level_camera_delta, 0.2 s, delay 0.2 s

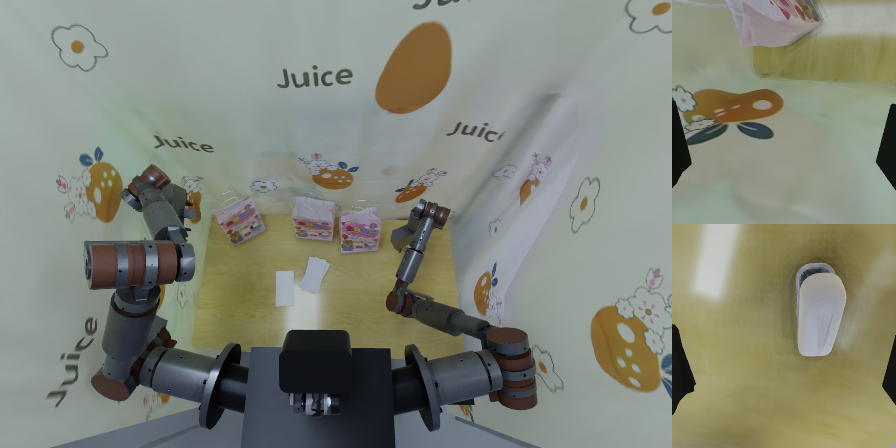R 290 1226 446, 6 99 -8, 92 -3 40, 72. L -458 956 438, 0 96 29, -2 29 -96, 72. Camera 1309, 1 92 40, 100 -1 0

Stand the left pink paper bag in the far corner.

R518505508494492500500 L498498500500500500499
